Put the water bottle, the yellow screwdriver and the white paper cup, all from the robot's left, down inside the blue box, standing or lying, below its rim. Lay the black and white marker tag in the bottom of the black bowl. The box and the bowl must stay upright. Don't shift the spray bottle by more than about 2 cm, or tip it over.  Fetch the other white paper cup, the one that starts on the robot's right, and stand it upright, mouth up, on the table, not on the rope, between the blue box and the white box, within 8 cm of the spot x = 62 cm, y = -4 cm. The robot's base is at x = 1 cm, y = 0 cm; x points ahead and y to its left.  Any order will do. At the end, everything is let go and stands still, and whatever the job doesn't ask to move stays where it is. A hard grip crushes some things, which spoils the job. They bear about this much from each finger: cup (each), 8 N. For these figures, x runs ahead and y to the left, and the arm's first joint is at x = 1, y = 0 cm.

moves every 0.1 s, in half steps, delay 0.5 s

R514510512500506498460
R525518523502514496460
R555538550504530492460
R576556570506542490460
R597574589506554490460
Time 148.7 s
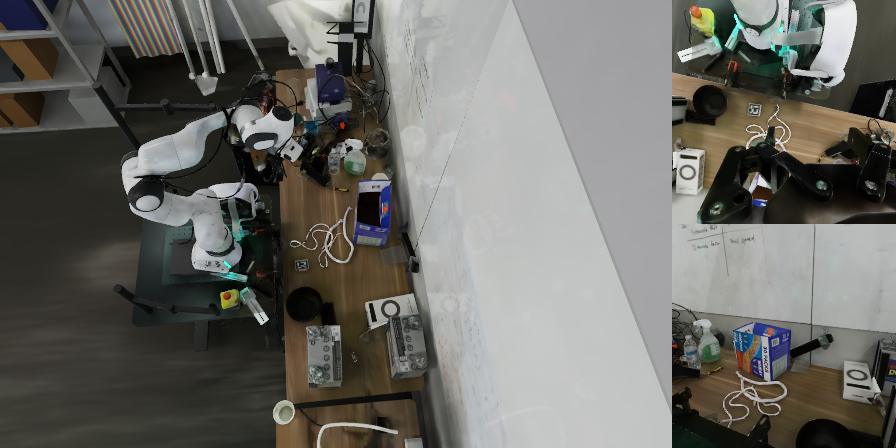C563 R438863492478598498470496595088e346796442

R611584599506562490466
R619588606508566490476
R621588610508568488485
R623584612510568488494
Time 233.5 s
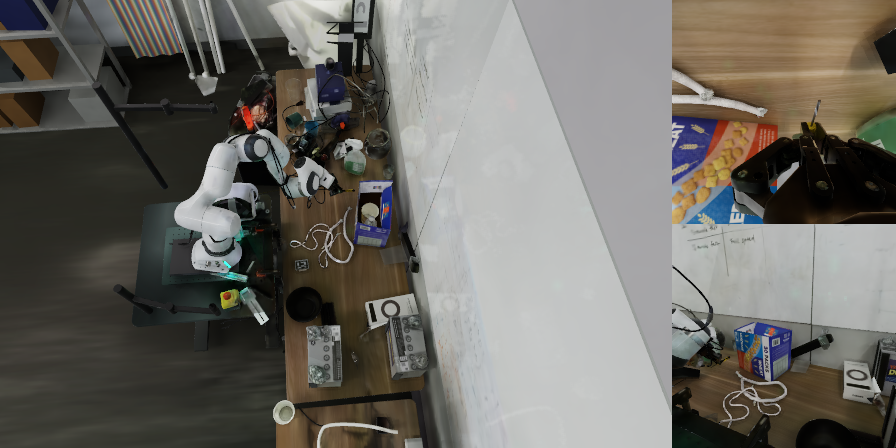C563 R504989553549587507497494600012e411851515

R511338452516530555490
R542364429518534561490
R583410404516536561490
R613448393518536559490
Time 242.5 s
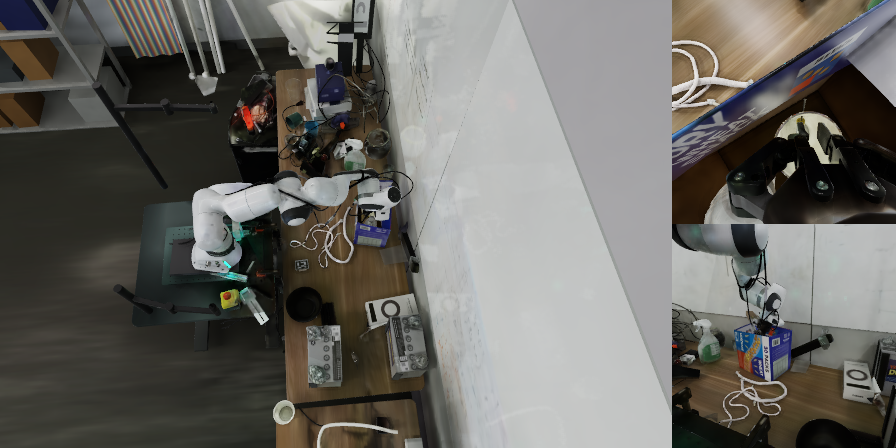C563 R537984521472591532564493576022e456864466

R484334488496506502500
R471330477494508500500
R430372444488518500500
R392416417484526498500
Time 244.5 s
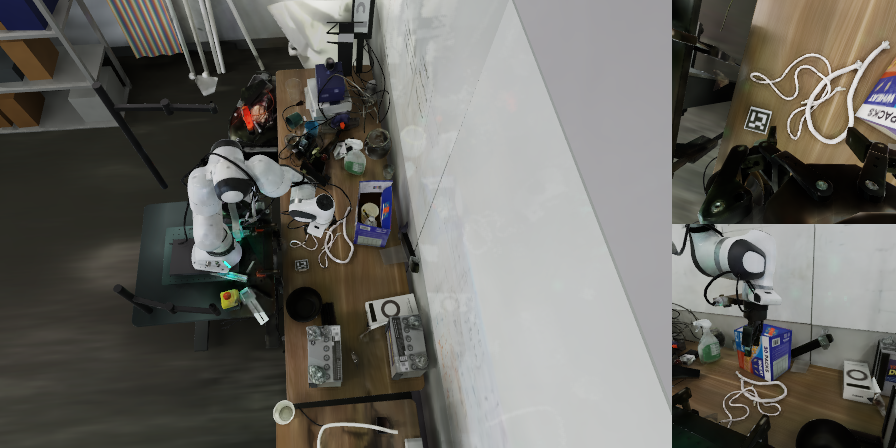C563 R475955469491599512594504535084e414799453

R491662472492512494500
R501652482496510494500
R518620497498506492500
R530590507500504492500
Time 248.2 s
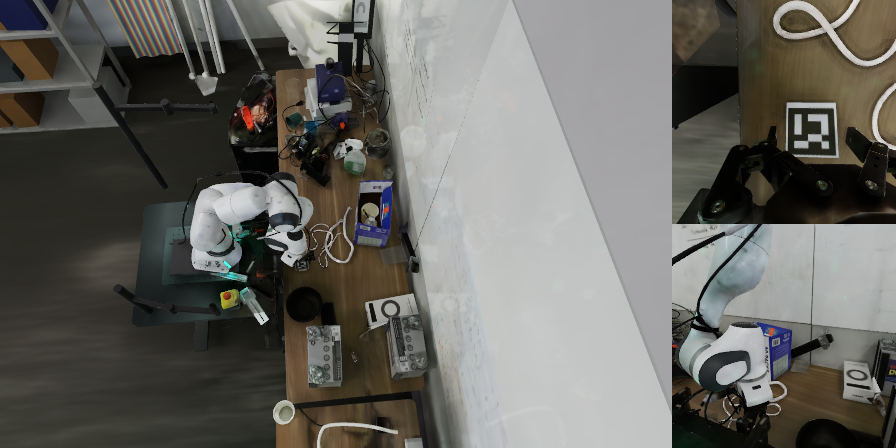C563 R455999454499600500599500516084e453841448

R500518490
R500518492
R498516492
R498514496
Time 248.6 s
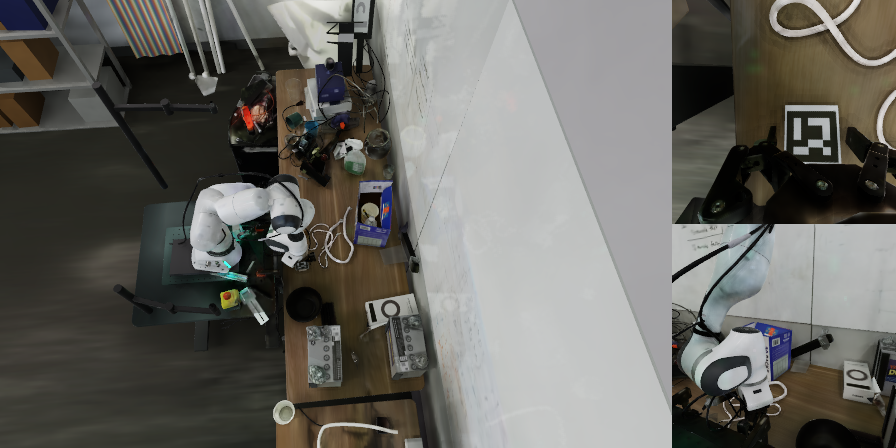C563 R455999454500600500599500516084e454844447

R500508498
hold
hold
R500496500
R500496500
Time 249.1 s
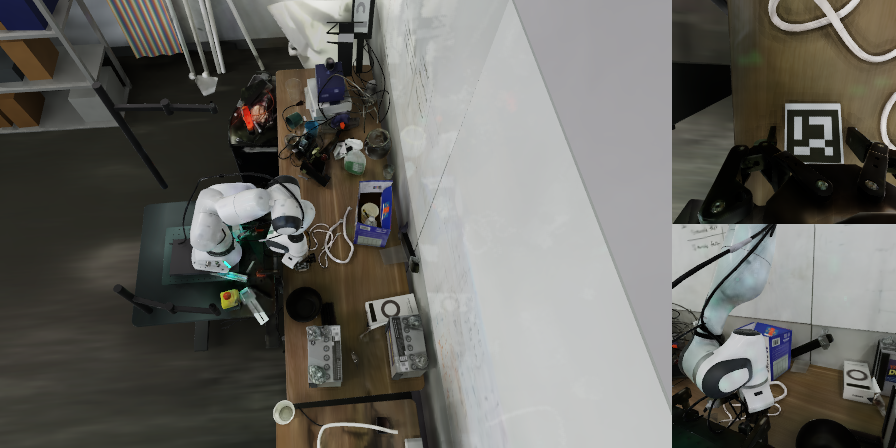C563 R455999453500600500599500515084e455845447

R498496500
R498496500
R498496500
R498496500
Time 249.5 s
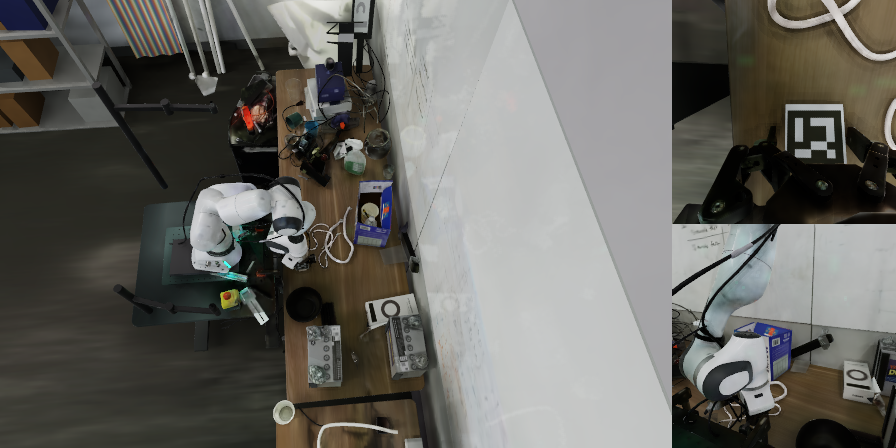C563 R456999453500600500599500515084e455847447

R498496500
R498496500
R498496500500502500460
R498496500500502500460
R498496500500502500460
R498496500500502500460
R500496500500502500460
R500496500500502500460
R502496500500502500460
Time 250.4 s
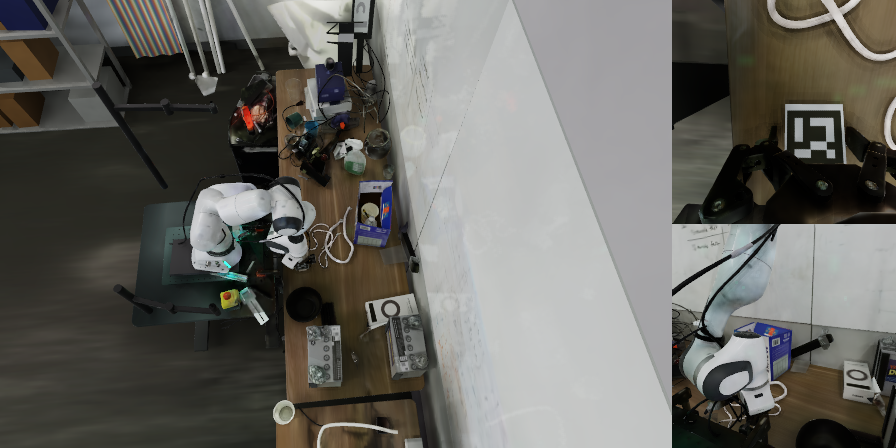C563 R456999453500600500599500515072e455847447

hold
hold
hold
hold
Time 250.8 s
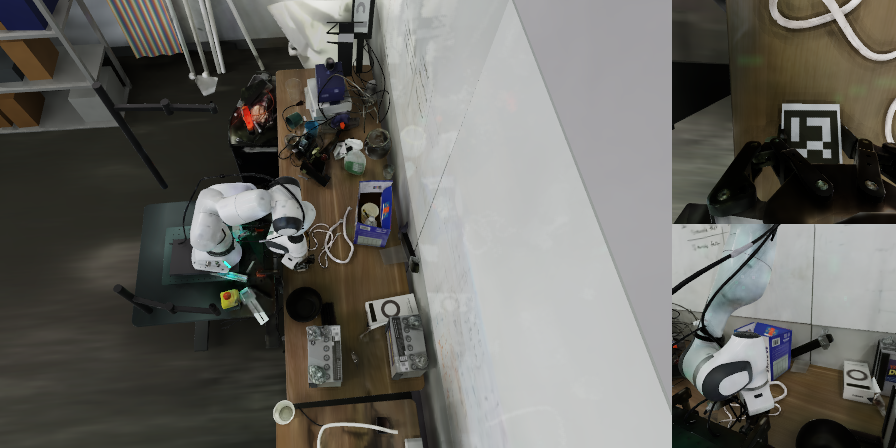C563 R455999453500600500599500515066e455847447

R498482502
R498462502
R498422500
R498386498
R499358474
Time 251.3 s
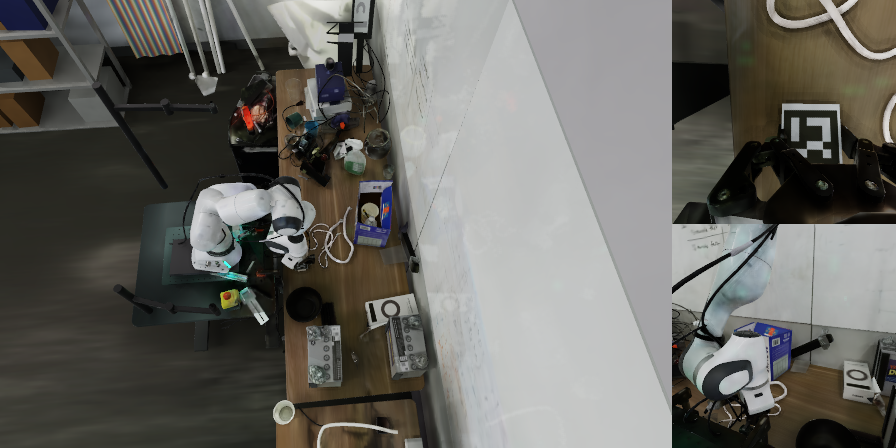C563 R456999453500600500599500515066e455845447

R499338454
R503364406
R506394364
R507438334502496504490
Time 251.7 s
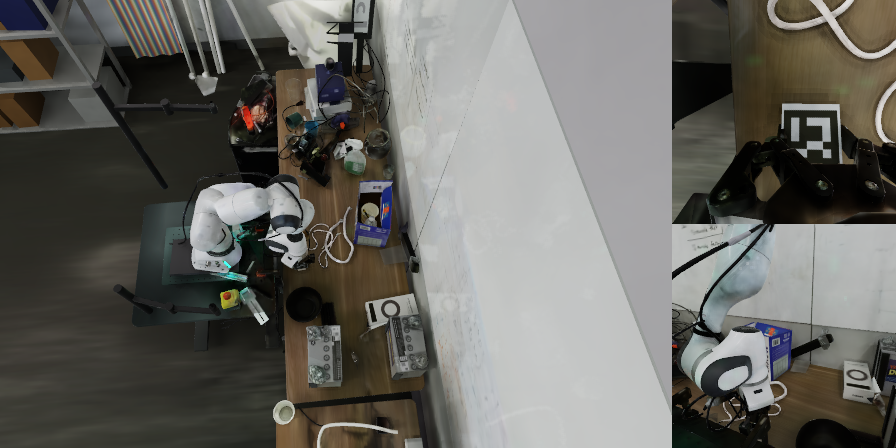C563 R456999452502600499599499515066e451838447

R509470320502494504490
R511496322502494504490
R519512329502494504490
R524538363502494504490
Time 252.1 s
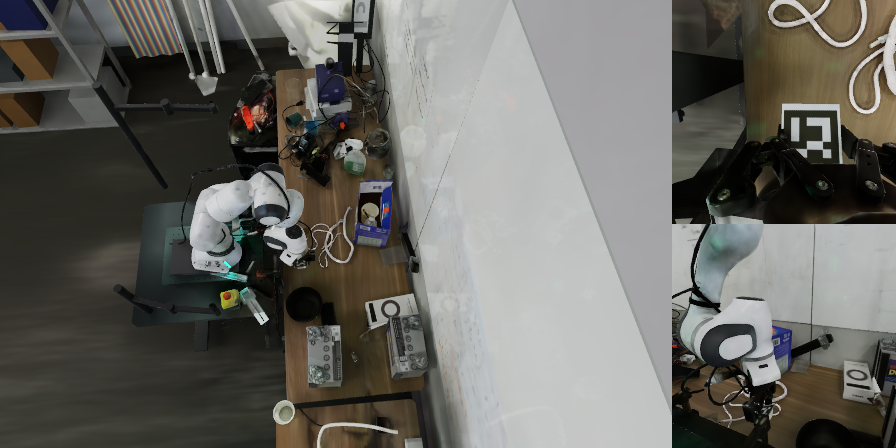C563 R458986443502600499599499513066e441821442

R527562391502492502490
R522574435502492502490
R517580467504492504490
R514566486502492504490
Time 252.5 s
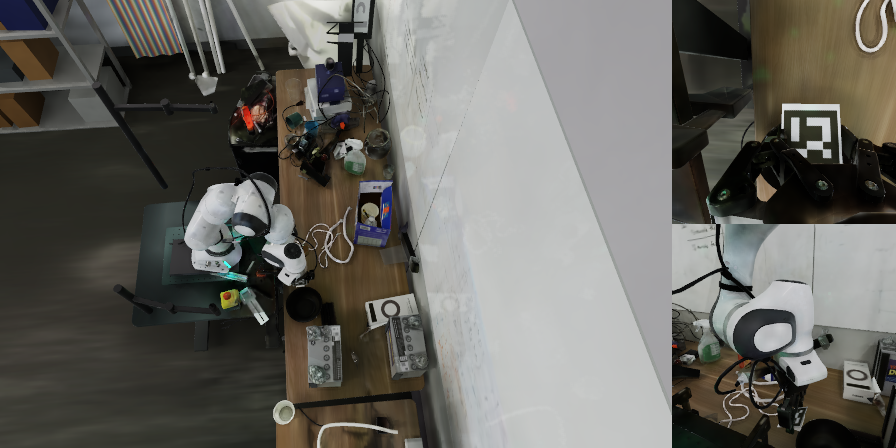C563 R458982415501600499599499511066e433814428

R516548494502492502490
R516532494500492500490
R516522494500492500490
R516518494500492498490
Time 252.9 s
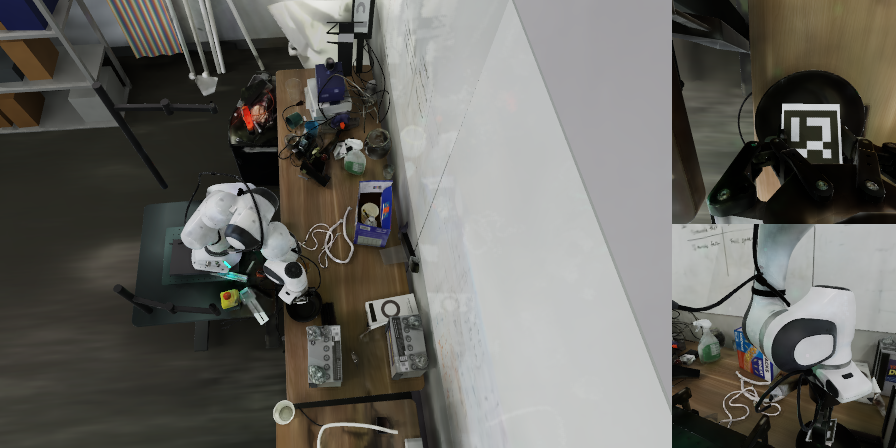C563 R459987402500600500599500511066e432818418

R514516494500492498490
R510516496500494500490
R506514496
R504510498
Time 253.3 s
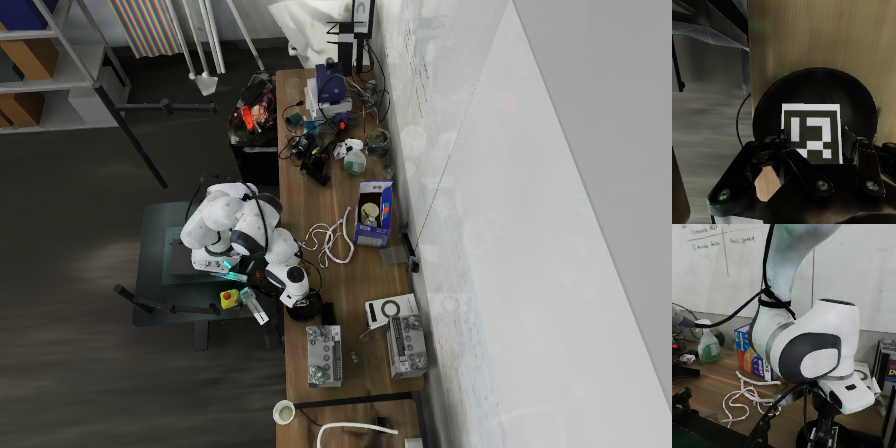C563 R459990402499600500599501511066e435822416

R502504498
hold
hold
R498496500
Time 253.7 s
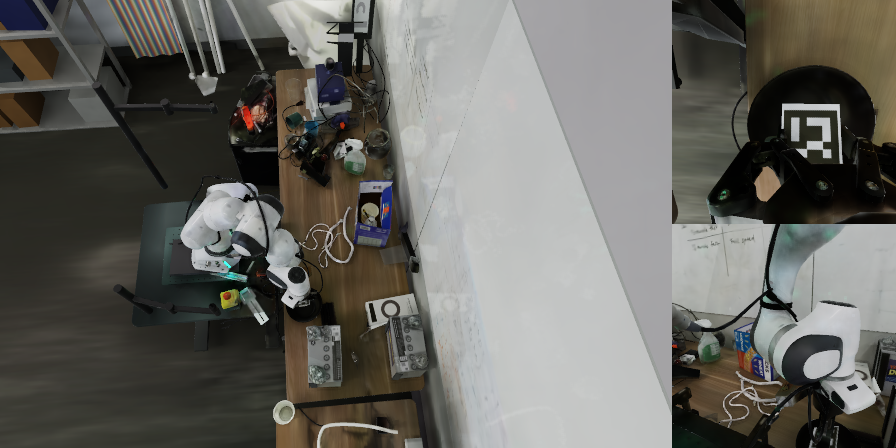C563 R461992401500600500599500514066e436823415

R498496500
R498496500
R498496500
R498496500
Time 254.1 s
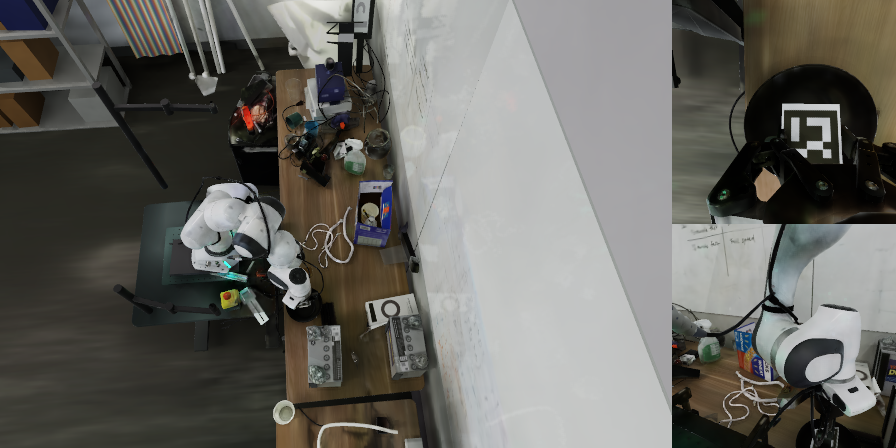C563 R461993401500600500599500515066e437826415

R498496500
R498496500
R498512496
R500526494
R500548488
R502570486
R504574486
R504572488
R506564492
R506554494
R506546494
R506540494
R506530496
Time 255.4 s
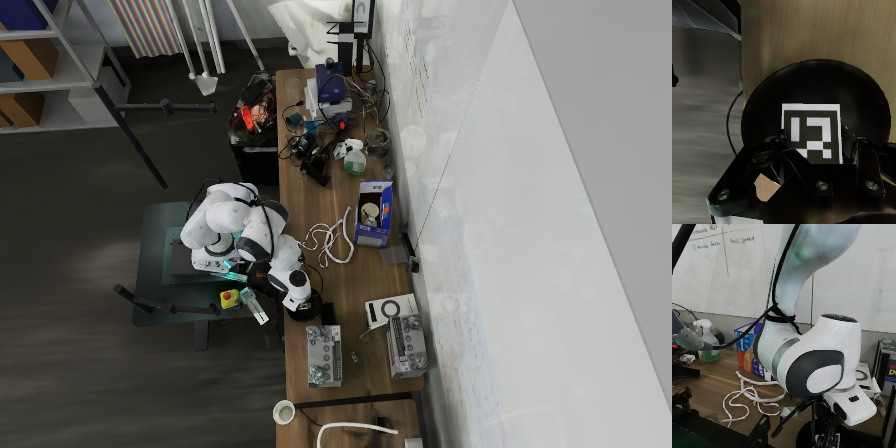C563 R461999400499600500599501515066e440831413

R504522496
R504516496
R502514496
R502512496
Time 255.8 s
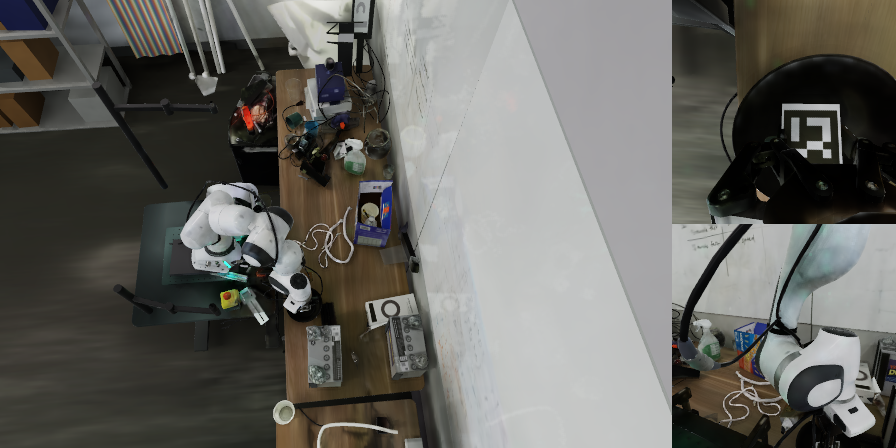C563 R461999400499600500599501515066e442836411

R502512498
R502512498500500500514
R502510500500500500508
R502506500500500498508
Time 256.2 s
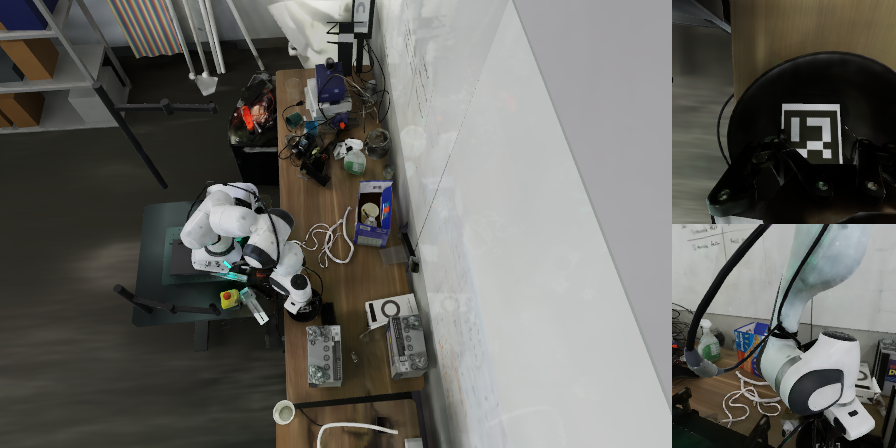C563 R462999399499600500599501515066e443838411

hold
hold
hold
R500498504
R500498504
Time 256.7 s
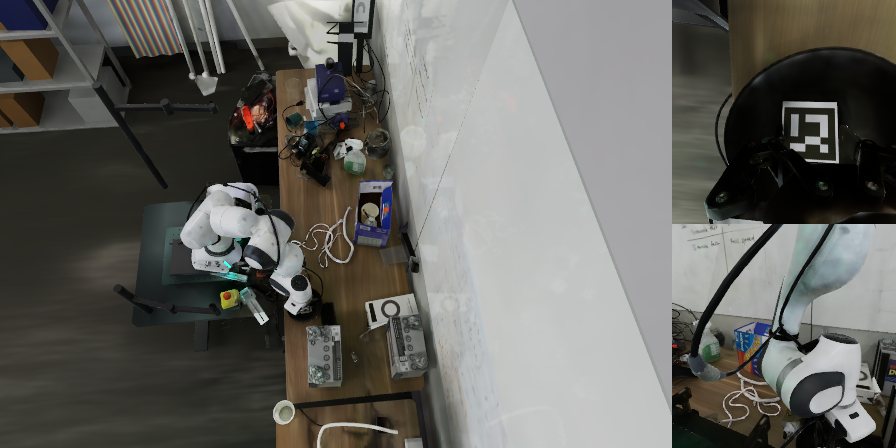C563 R462999399499600500599501515074e443839410

R500498504
hold
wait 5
R498478500
R498458500
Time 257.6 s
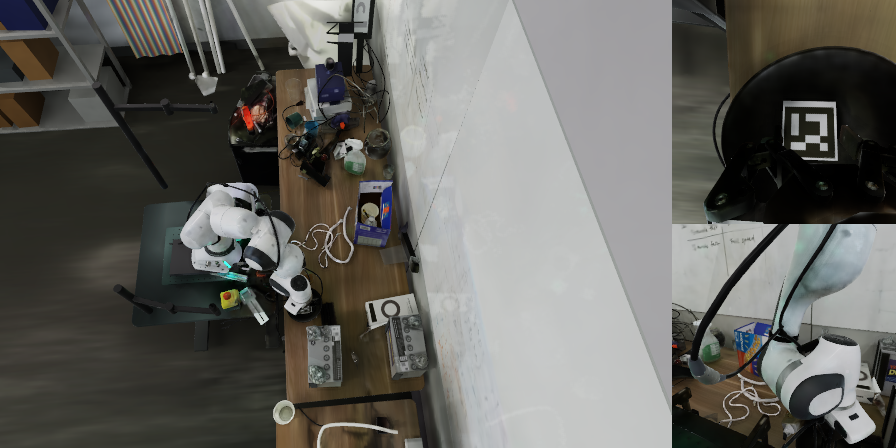C563 R462999399500600500599500515073e443839410

R498416500
R500378500
R490342496502498502460
R478322491502496504460
R459306479504494506460
R443300468502490506464
R433300454502488506474
R430302446502486504482
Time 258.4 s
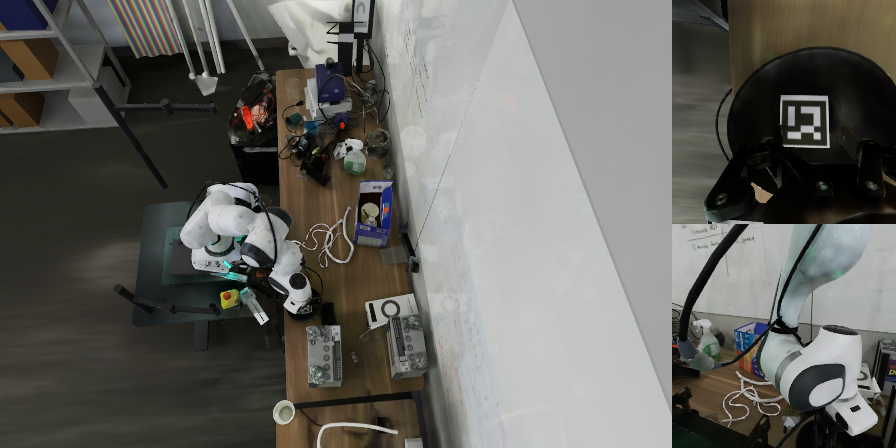C563 R463999398502600499599498515071e438830412

R434324420502484504492
R439344398502482502500
R450380372502480502500
R462412357502480502500
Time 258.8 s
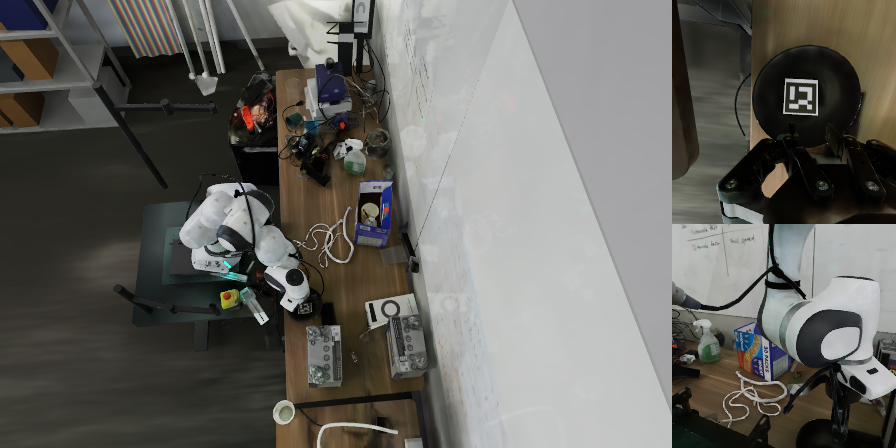C563 R460974392501600500598499519034e422810417

R479446341504480502500
R491472332504480502500
R499492326506480502500
R505506320506480502500
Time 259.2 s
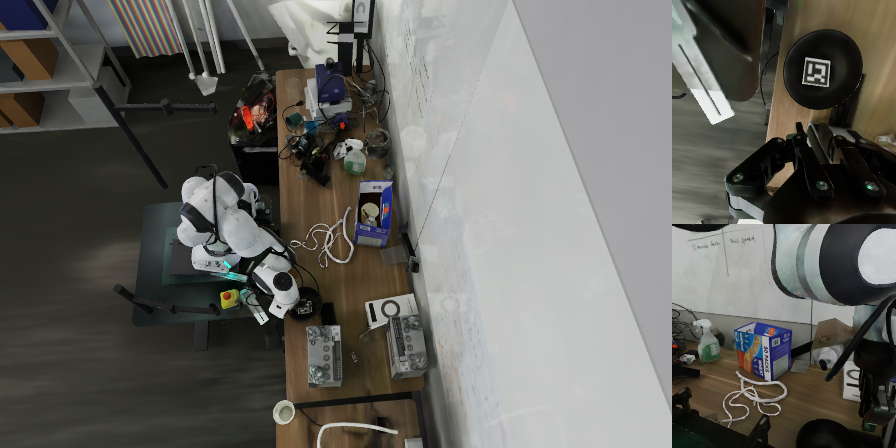C563 R451952377501600499596500528025e402797423

R508514316508480502500
R510516314508480502500
R512522312508480502500
R514528314508480500500
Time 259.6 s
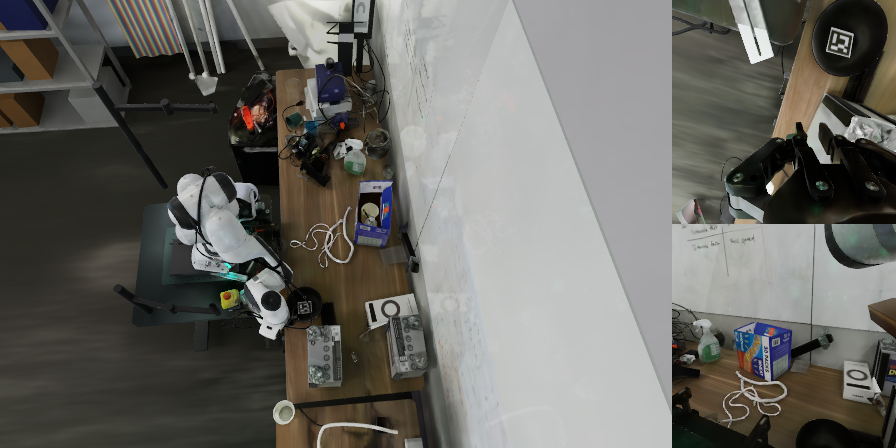C563 R446943352501600497592501538025e398796420

R517548322508480500500
R519568329508480500500
R525598349506480500500
R530620365506480498500
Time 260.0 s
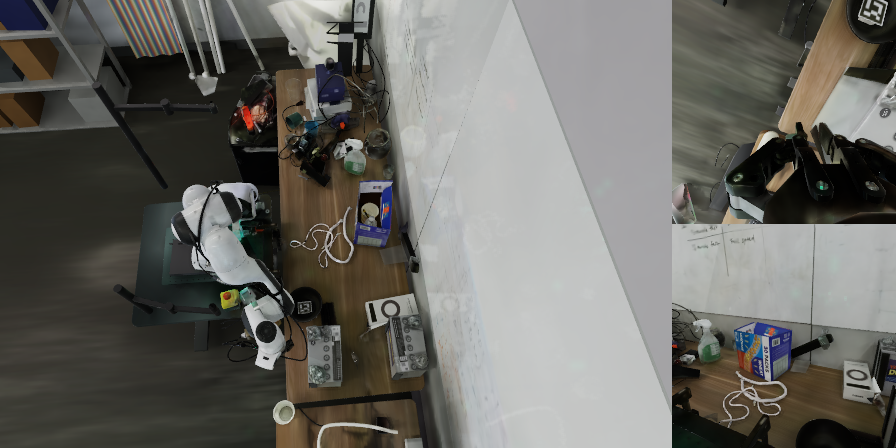C563 R443943326500600497588502548025e401804407

R533630395506484498500
R536628419506486498500
R534598445506490498500
R533566463506494498500
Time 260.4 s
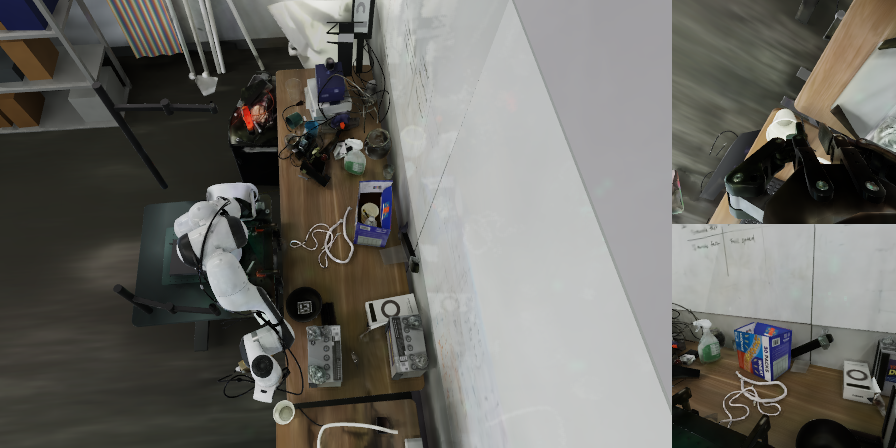C563 R441949301499600497583502556025e405816393

R531532477504496498500
R528508487
R524496495
R522494501506500498500
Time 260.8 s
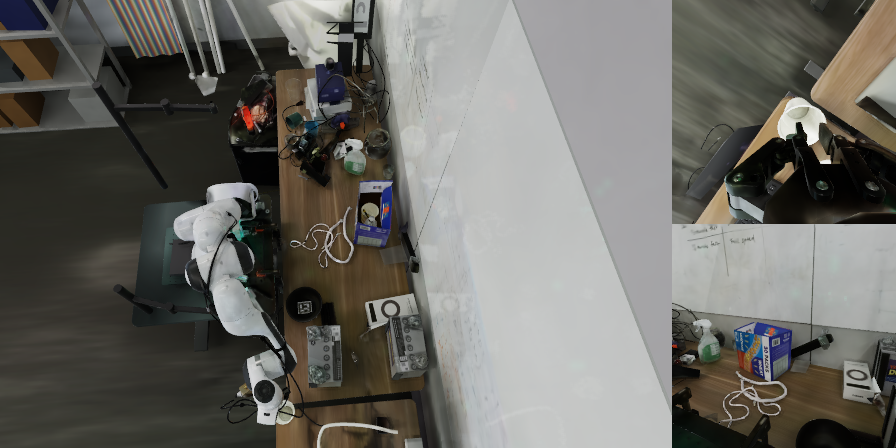C563 R442968288498600498578502562025e407832381

R520496503506500498500
R516500502
R512504502
R506506502
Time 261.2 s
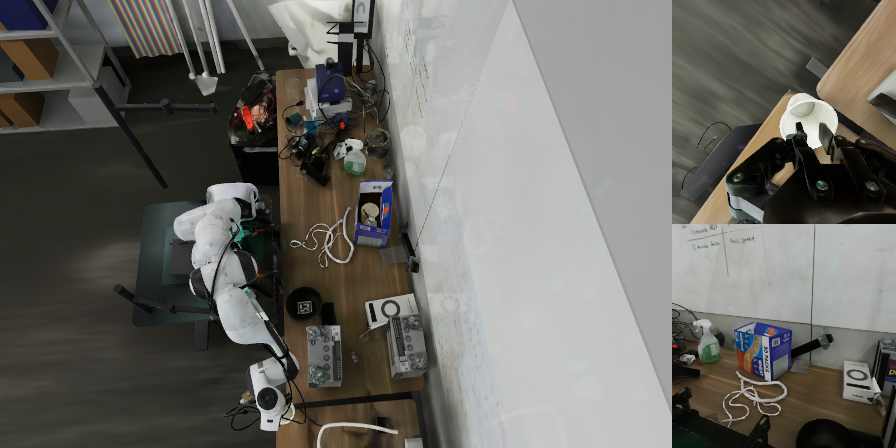C563 R443972285499600498577502563025e408839377

R502504502
hold
hold
hold
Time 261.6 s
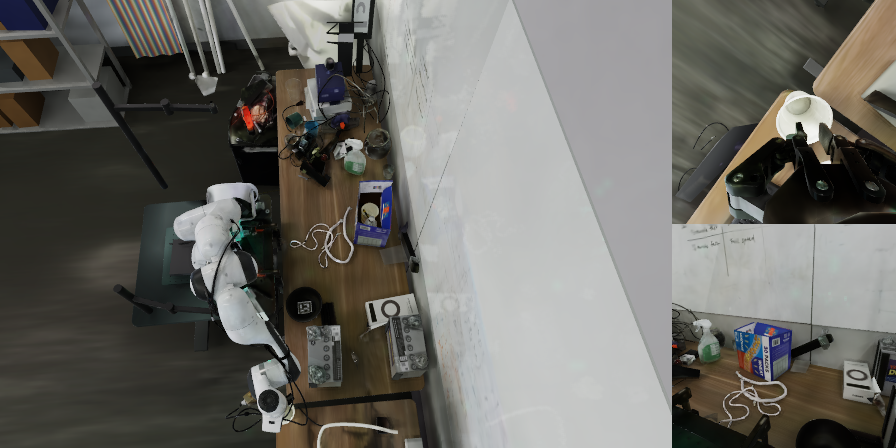C563 R445971285500600500577500564025e408840377

hold
R500508498500528500500
R500518496500556500500
R498528494500580502500
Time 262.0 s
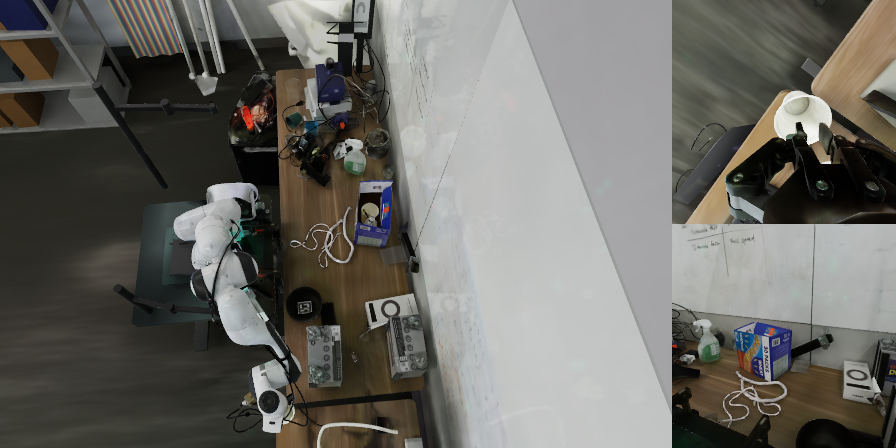C563 R446972285500600501577500563025e409841377

R498536492500592504500
R500538490500598504500
R500540488498600504500
R498542486498596504500
R496544486498590504500
R494544486498564504500
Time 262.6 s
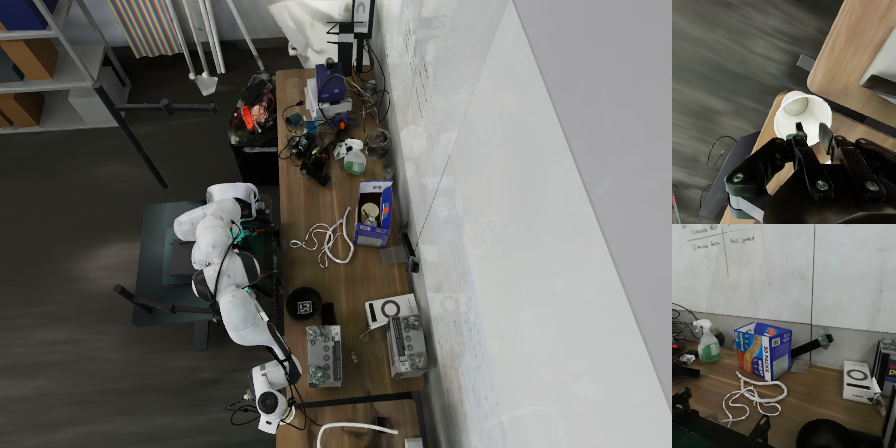C563 R446974285501600501593498537025e411843377

R494542488498538504500
R494538490498520504500
R494532490498512502500
R494522490498508502500
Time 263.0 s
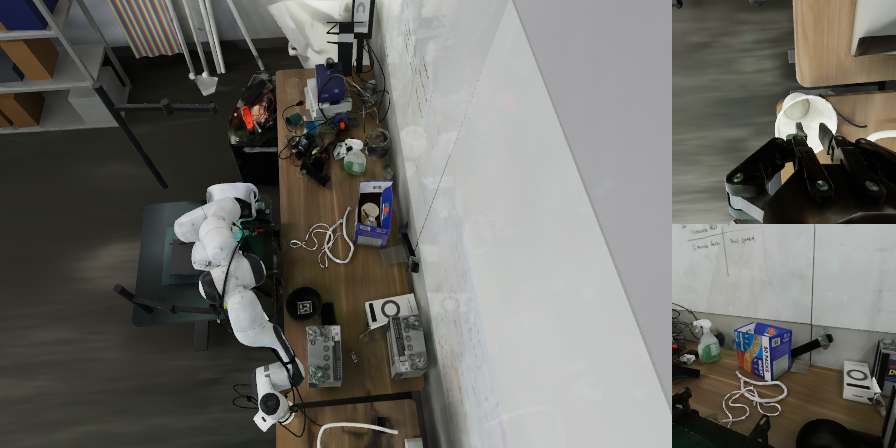C563 R447980285501600501599499490025e414848377

R494514490498508502500
R494506490498506502524
R492504492498506502524
R492504494498506502522
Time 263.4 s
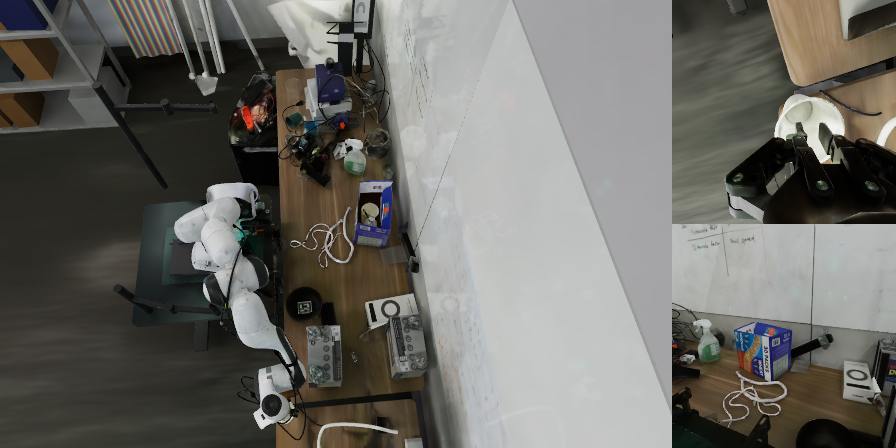C563 R447985285501600502597500476025e416852377

R490504496498506502513
R492504496
R496504496
hold
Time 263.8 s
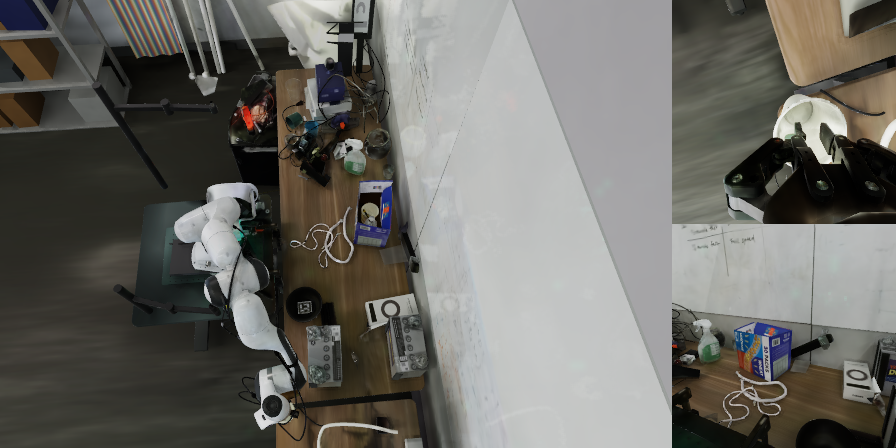C563 R447986284501600501597500476037e416854376

hold
hold
hold
hold
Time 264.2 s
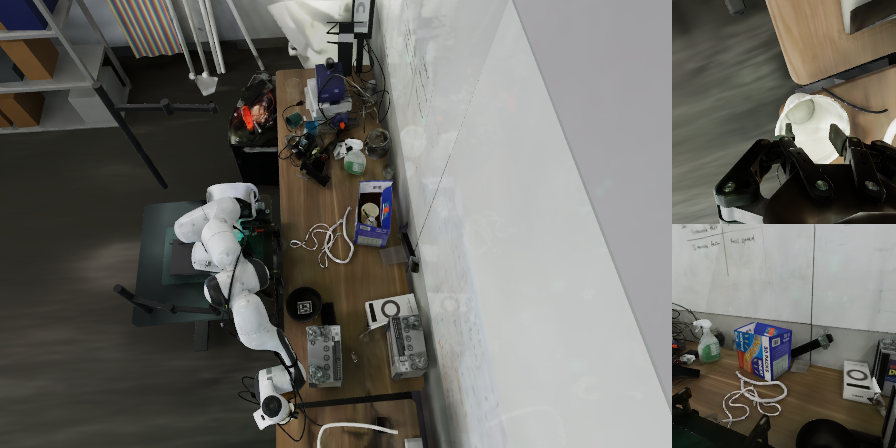C563 R446987284500600501596500474050e416854376

hold
R498508500
R498518500
R498526500
R500530500
R498532502
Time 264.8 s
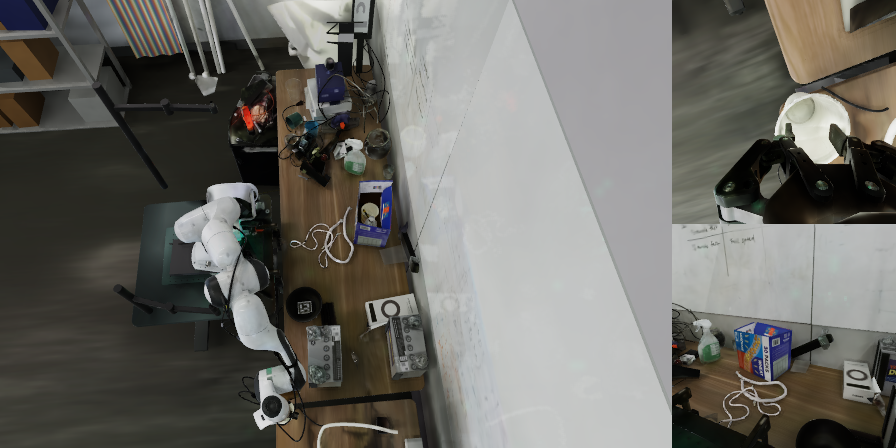C563 R446987283500600501596500473050e416854376

R498534502
R496534504
R496532504
R496532506
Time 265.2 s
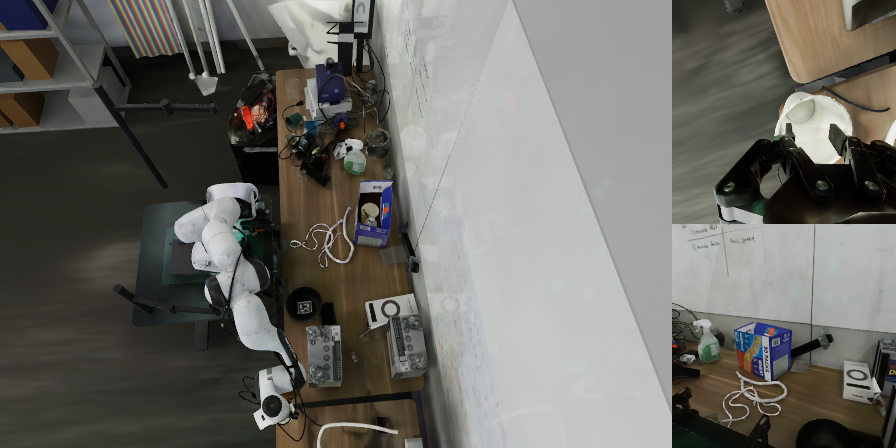C563 R446988283500600500596500473050e416855376

R494530506
R494530508
R494530508
R494530508
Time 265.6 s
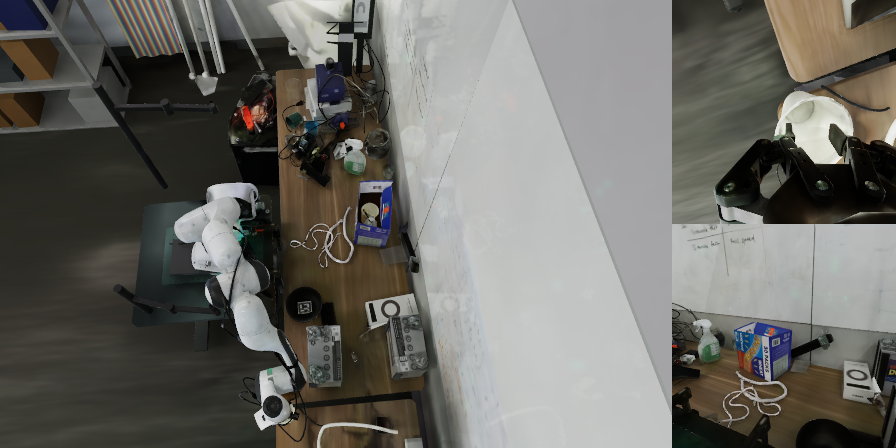C563 R447989283500600500596500474049e416856376

R494530508
R494530508
R494530508
R494530508
R494530508
R494530508
R494512506
R496492506
R496458508
R498424508
R498378514
R497342526
R495320542506500502500
R492312554508500502500
R490314566510500502500
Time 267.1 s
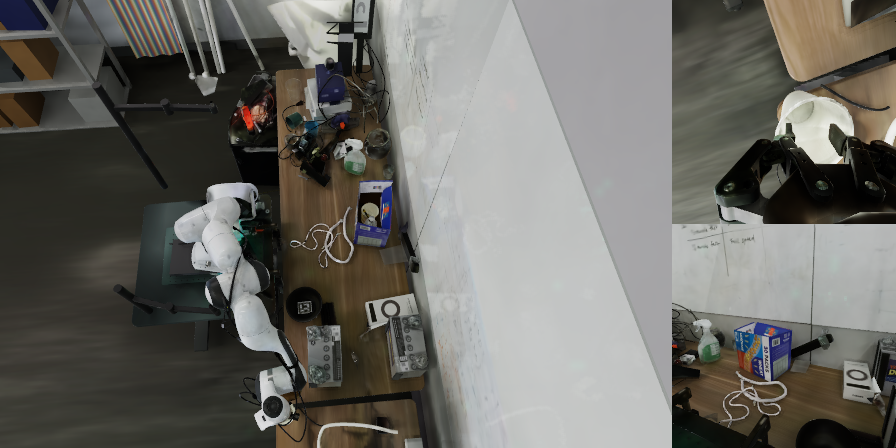C563 R447987281501600499596499473049e416854377

R490320574510498504500
R497332590510494504500
R505340604508492504500
R520362631508486502500
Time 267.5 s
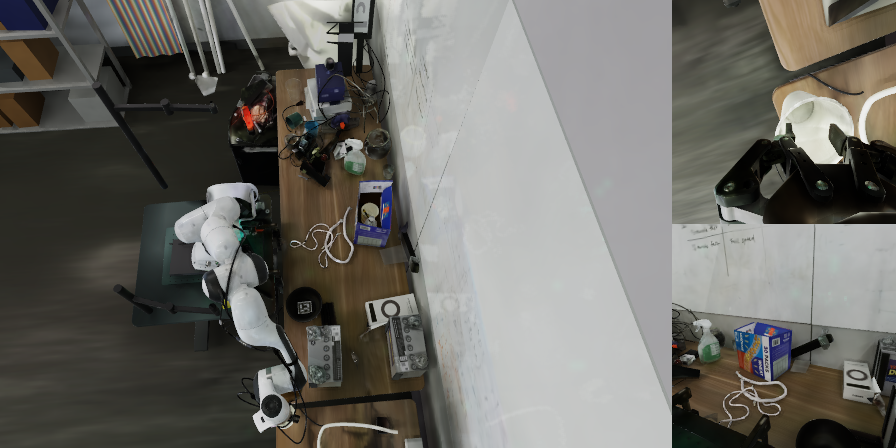C563 R449966279501600496596498473049e416843380

R527380651508482502500
R537410671508478502500
R540432683508476502500
R542458691506474502500
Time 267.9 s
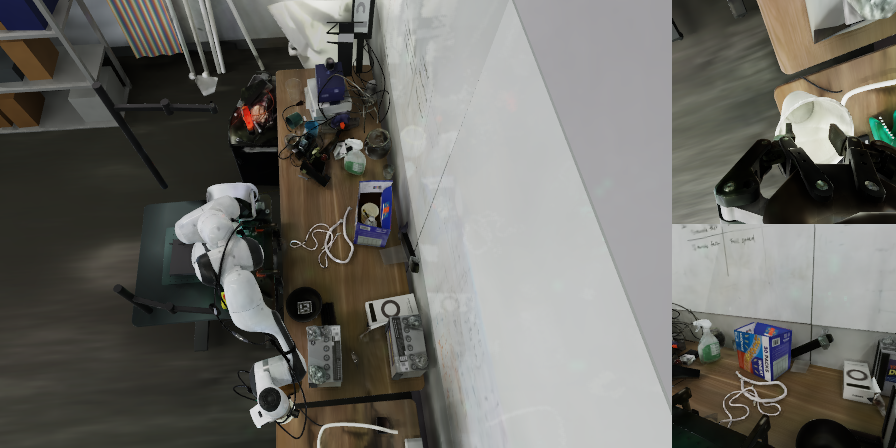C563 R452941284501600497597499475049e414826389

R544474691504472502500
R546484687502470502500
R548488682500470500500
R549488678500470500500
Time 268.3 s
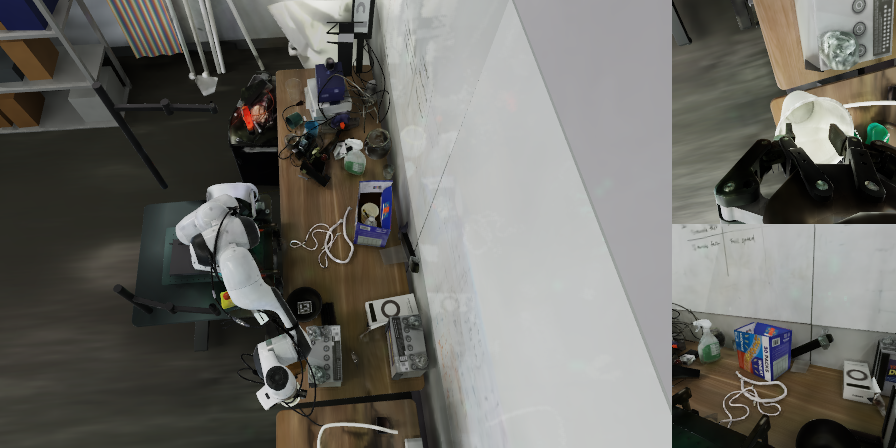C563 R460927301501600498599499484049e412813401

R549486674500470500500
R547484672500470500500
R547484670498470498500
R547486666498470498500
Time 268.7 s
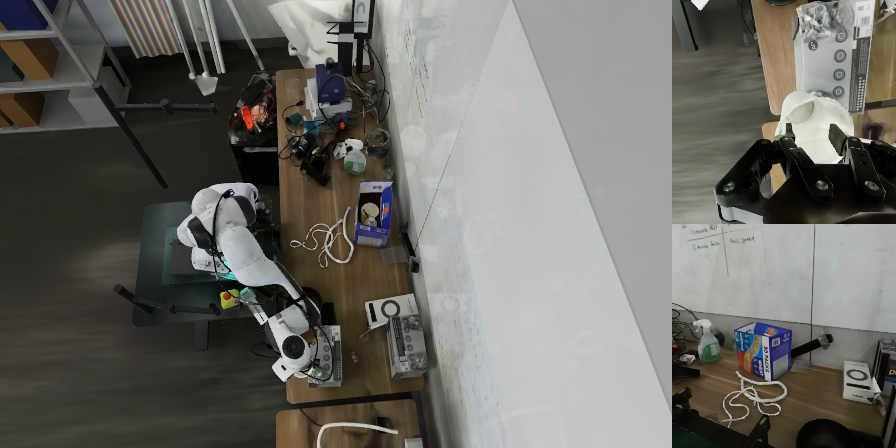C563 R471925326499600501600501498049e410805412

R547488664498470498500
R547496660498470500500
R547502656498470500500
R547512652498470500500
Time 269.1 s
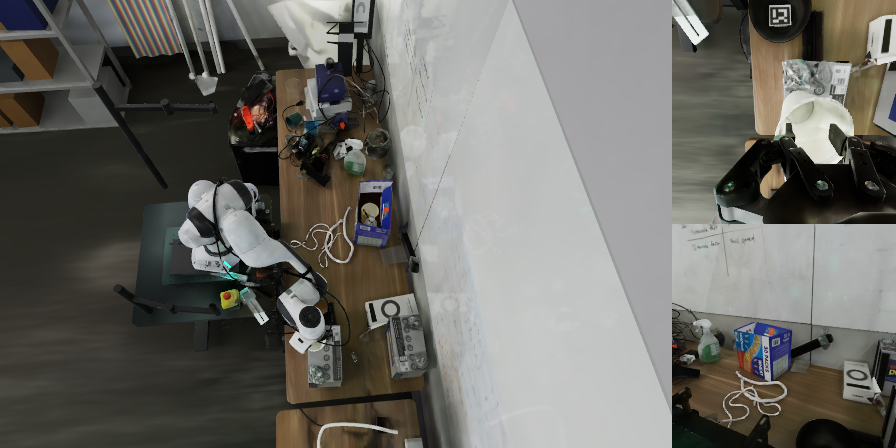C563 R482925349499600501599501513049e409800421

R548522648498470500500
R548532640496472500500
R548542636496472500500
R550558628498474500500
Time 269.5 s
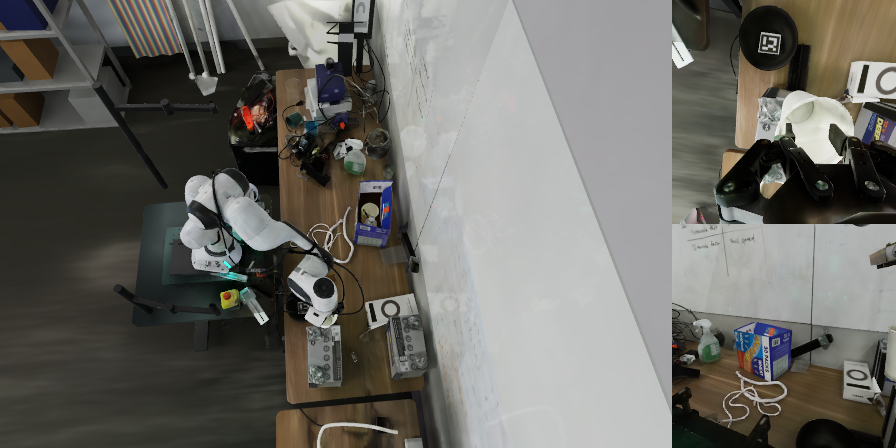C563 R493926373499600502596500527049e409798428

R552570624498474500500
R555580616498474500500
R557586612498476500500
R561592606498476500500
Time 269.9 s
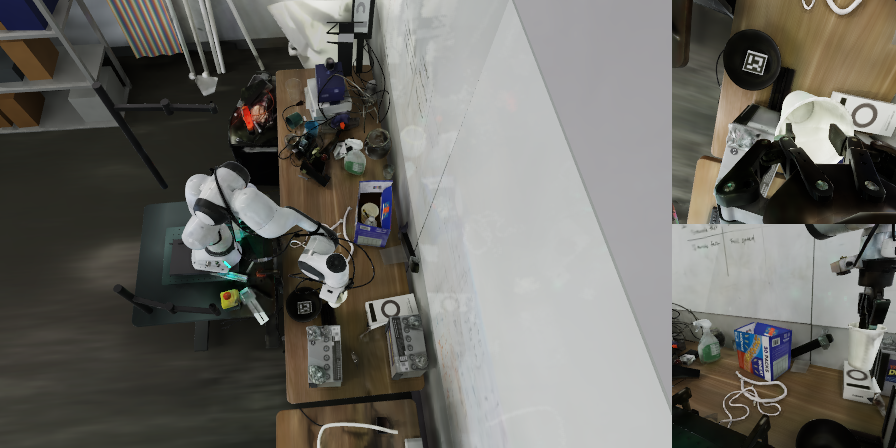C563 R502930395499600501592500540049e412798432

R563596600500478500500
R563602596500478500500
R563606592500478500500
R563610592498480500500
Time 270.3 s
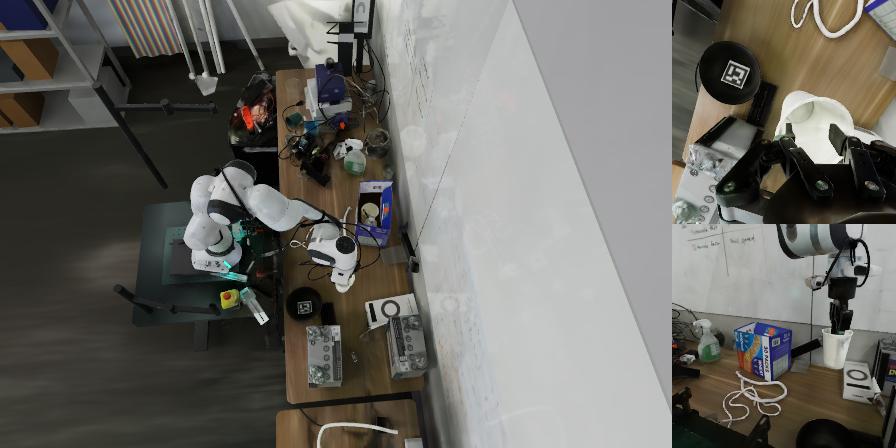C563 R510941414500600501586500551049e420803434

R563612592498480500500
R559602586498482500500
R556592576500482500500
R546566553500486500500
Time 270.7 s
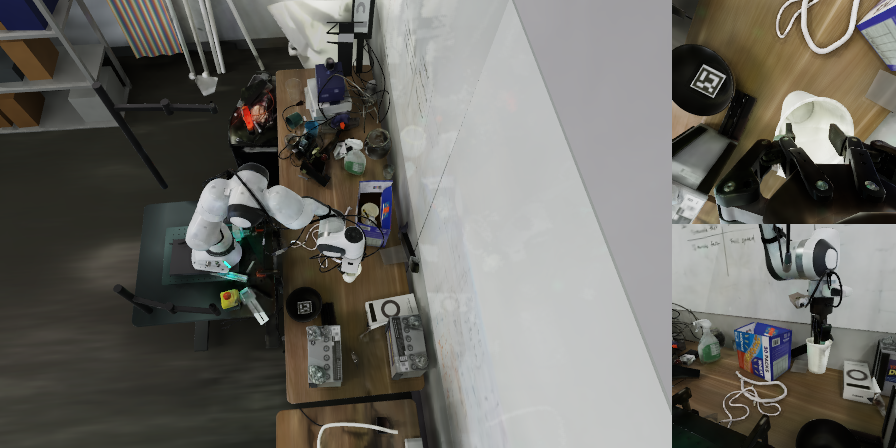C563 R518955430500600501580500560049e432811437

R537542533500490498500
R526520515
R516504504
R508496502
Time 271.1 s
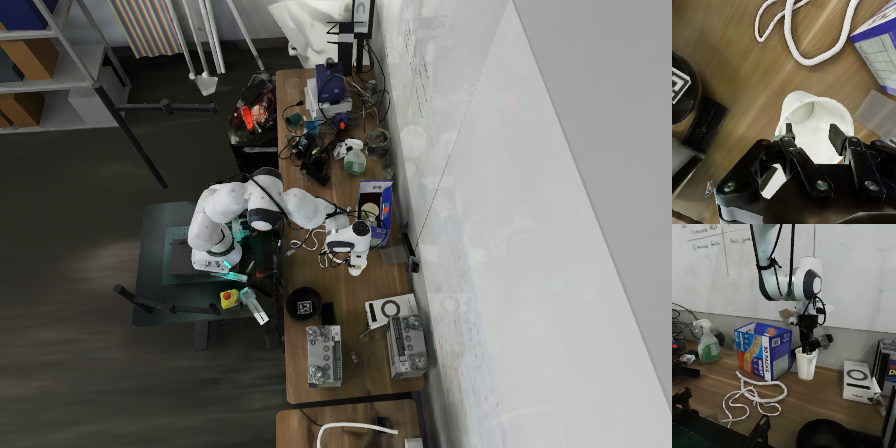C563 R525971444499600500574500567049e442822440

R504492502
R502492502
R500494502
R498494504
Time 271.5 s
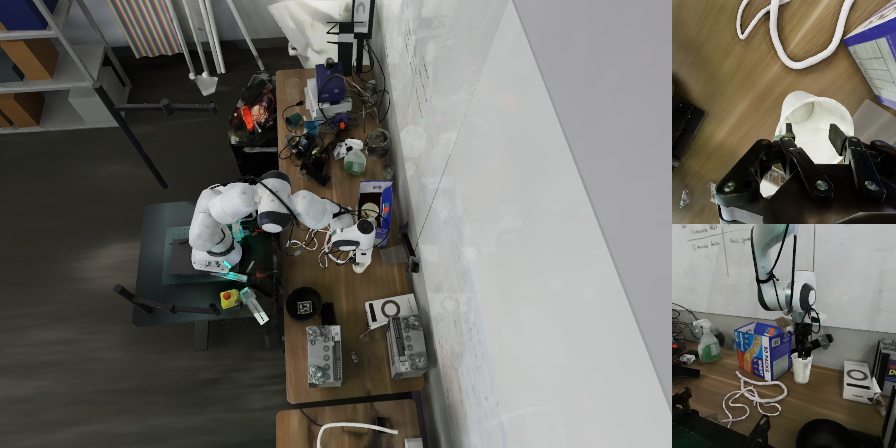C563 R528978447499600501572500569049e447829441

R498496502
R498496502
R498496500
R498496498
